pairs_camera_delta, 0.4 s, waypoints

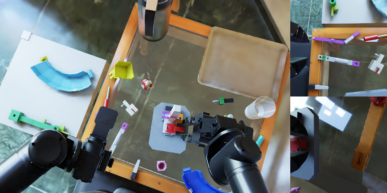R 132 109 1041, -37 10 92, -16 97 -17, 29. L -139 173 926, -6 16 98, 94 35 0, 29. Camera 1086, 0 -19 -98

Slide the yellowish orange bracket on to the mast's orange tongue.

R: position x=+10 y=-2 z=-26 rotation rx=-0.1 ry=+0.1 rz=-0.5 grip=+1 | L: position x=+0 y=+0 z=+0 rotation rx=+0.1 ry=+0.0 rz=+0.0 grip=+1
